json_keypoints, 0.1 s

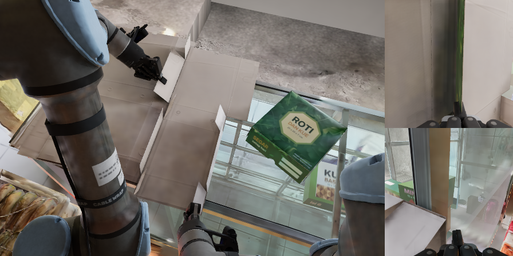R 196 79 -5, 51 30 -80, -83 -5 -55, 1. L 587 305 44, 4 -71 -70, 4 -70 71, 2. Camera 5 -2 811, 49 17 -86, 32 -95 0
{"right": {"points": [134.0, 43.1, 91.0, 204.4, 79.8, 0.4, 187.0, 78.8, -11.1]}, "left": {"points": [582.1, 389.6, 128.5, 587.8, 297.0, 51.6, 586.9, 312.3, 36.2]}}

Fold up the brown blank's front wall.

{"right": {"points": [145.1, 43.8, 110.4, 215.2, 80.4, 19.6, 198.6, 79.4, 8.6]}, "left": {"points": [582.0, 389.6, 128.5, 587.7, 297.6, 51.0, 586.9, 311.6, 36.8]}}
